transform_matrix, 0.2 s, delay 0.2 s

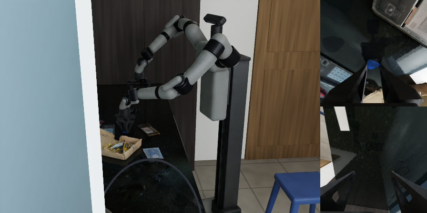R 292 -381 128, -3 0 -100, 100 0 -3, 90. L 461 -106 12, 1 1 -100, -53 85 1, 31. Camera 935 1691 827, -33 -88 -34, -94 35 0
right matrix: 0.004 1.000 -0.026 0.292 1.000 -0.003 0.002 -0.381 0.002 -0.026 -1.000 0.128; gripper: 0.090
left matrix: -0.848 -0.530 0.009 0.461 -0.530 0.848 0.014 -0.106 -0.014 0.007 -1.000 0.012; gripper: 0.031

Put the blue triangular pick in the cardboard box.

right matrix: 0.003 1.000 -0.026 0.291 1.000 -0.003 0.002 -0.381 0.002 -0.026 -1.000 0.128; gripper: 0.089
left matrix: -0.848 -0.530 0.009 0.460 -0.530 0.848 0.003 -0.107 -0.009 -0.002 -1.000 0.024; gripper: 0.029
